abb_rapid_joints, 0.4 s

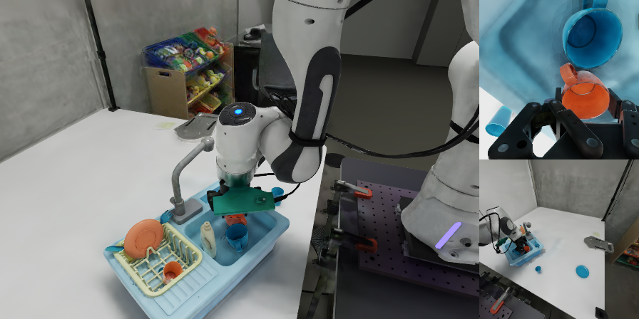R joints 19 34 -14 -138 -35 173 107, 476 35 85, 10 -19 -98, 90 43 0, 59. Camera 289 549 640, 26 -78 -57, -95 -32 0
MoveAbsJ [18.8,33.9,-14.2,-138.1,-34.8,173.0,107.2], vmax, fine, tool0;
g_MoveTo 59.0;

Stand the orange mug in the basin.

MoveAbsJ [18.4,35.5,-13.7,-136.6,-34.3,172.4,107.2], vmax, fine, tool0;
g_MoveTo 74.0;
